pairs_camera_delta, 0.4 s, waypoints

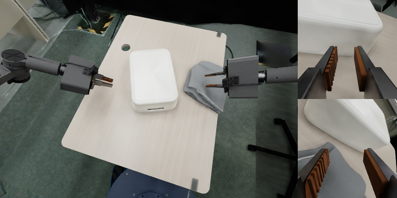R 233 -71 548, -83 0 56, -20 -94 -29, 34. L -154 -64 552, 89 22 41, 6 82 -57, 17. Base. Head 0 67. Camera 595, -1 -39 -92

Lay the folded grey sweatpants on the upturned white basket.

R: position x=+102 y=+21 z=+5 rotation rx=+22.3 ry=+6.0 rz=-5.1 grip=+23 | L: position x=+0 y=+0 z=+0 rotation rx=+0.0 ry=+0.0 rz=+0.1 | base forward=+0 left=+0 turn_left=-0.1 | head pan=+0.0 tilt=-0.2
